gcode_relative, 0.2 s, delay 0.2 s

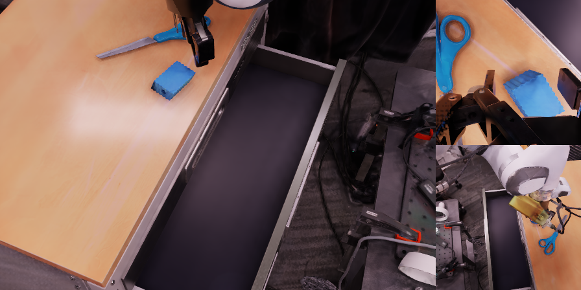R 567 7 70, 1 -11 -99, -65 75 -10, 61. Camera 313 591 713, 19 -53 -83, -94 -34 0

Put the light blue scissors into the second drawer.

G91 G1 X18.5 Y-14.1 Z-0.1 A1.3 B0.3 C0.5 S60.4
